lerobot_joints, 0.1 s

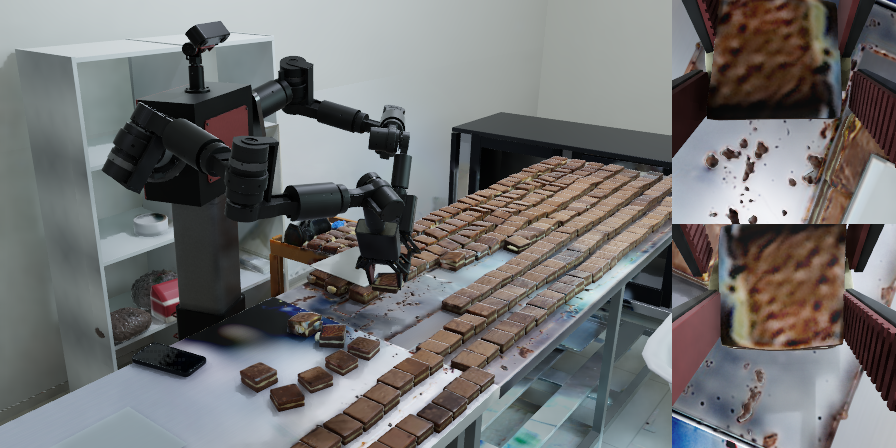R joints -24 46 29 -80 102 62 -46, 490 -85 88, -3 51 -86, 100 5 0, 64. L joints 9 75 -21 -70 -85 60 12, 487 -52 85, 3 -47 -88, -100 -7 0, 79. Camera 940 -1674 846, -32 88 -34, 94 34 0
{"right_j1.pos": -24.2, "right_j2.pos": 45.6, "right_j3.pos": 29.0, "right_j4.pos": -79.7, "right_j5.pos": 102.1, "right_j6.pos": 62.0, "right_j7.pos": -45.9, "right_grip.pos": 75, "left_j1.pos": 8.7, "left_j2.pos": 74.8, "left_j3.pos": -20.5, "left_j4.pos": -70.0, "left_j5.pos": -85.2, "left_j6.pos": 60.4, "left_j7.pos": 12.3, "left_grip.pos": 92}

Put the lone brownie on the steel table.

{"right_j1.pos": -24.2, "right_j2.pos": 45.6, "right_j3.pos": 29.0, "right_j4.pos": -79.7, "right_j5.pos": 102.1, "right_j6.pos": 62.0, "right_j7.pos": -45.9, "right_grip.pos": 73, "left_j1.pos": 8.5, "left_j2.pos": 74.4, "left_j3.pos": -20.8, "left_j4.pos": -70.6, "left_j5.pos": -85.2, "left_j6.pos": 60.9, "left_j7.pos": 11.9, "left_grip.pos": 94}
